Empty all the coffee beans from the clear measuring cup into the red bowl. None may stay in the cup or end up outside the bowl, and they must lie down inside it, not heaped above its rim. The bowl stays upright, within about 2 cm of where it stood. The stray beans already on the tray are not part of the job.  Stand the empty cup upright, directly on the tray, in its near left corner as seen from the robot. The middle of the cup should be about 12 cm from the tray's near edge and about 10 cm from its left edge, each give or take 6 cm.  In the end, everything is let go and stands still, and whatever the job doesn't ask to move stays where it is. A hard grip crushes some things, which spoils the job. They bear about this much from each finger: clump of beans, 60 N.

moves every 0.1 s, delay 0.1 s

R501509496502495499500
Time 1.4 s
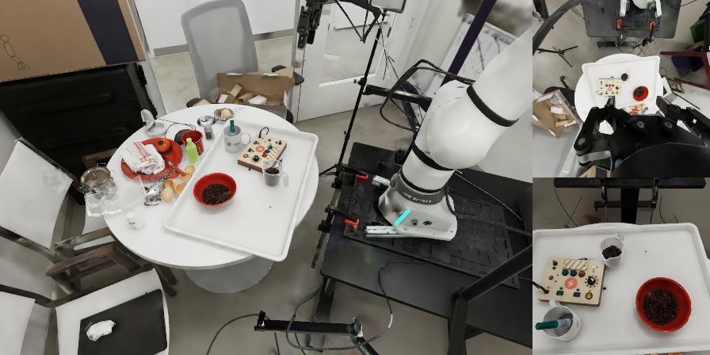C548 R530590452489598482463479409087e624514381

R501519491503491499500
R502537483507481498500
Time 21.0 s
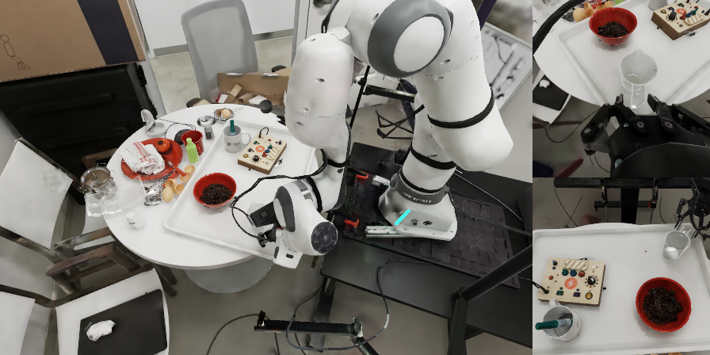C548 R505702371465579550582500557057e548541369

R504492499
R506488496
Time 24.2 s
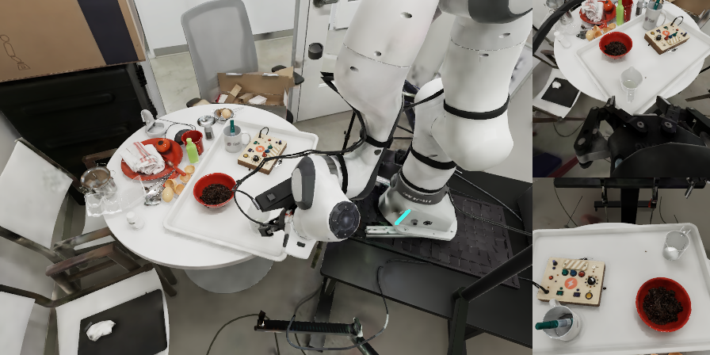C548 R509676366465579550582500558087e572522370

done
